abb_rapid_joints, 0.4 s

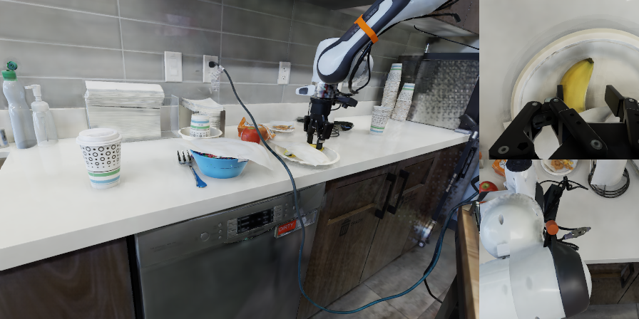R joints 1 20 -13 -121 6 141 -73, 561 -115 38, -1 0 -100, -84 55 1, 56. Camera 253 732 291, 56 -74 -36, -78 -62 7
MoveAbsJ [1.3,20.2,-13.0,-121.2,5.9,140.5,-73.1], vmax, fine, tool0;
g_MoveTo 55.9;

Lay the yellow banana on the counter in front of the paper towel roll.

MoveAbsJ [1.3,24.8,-10.0,-116.4,5.4,141.3,-80.9], vmax, fine, tool0;
